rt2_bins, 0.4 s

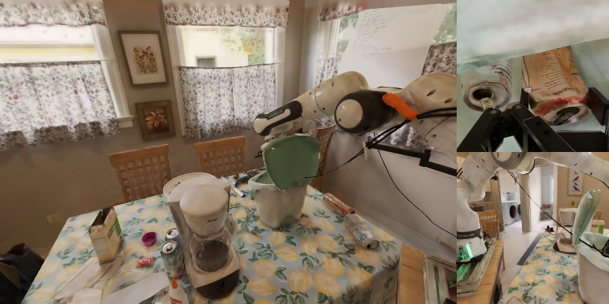R 563 -277 185, -47 21 -86, -66 -73 18, 66. Camera 224 479 662, 64 -68 -36, -75 -66 -7

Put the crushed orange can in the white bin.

0 128 128 127 129 128 127 66
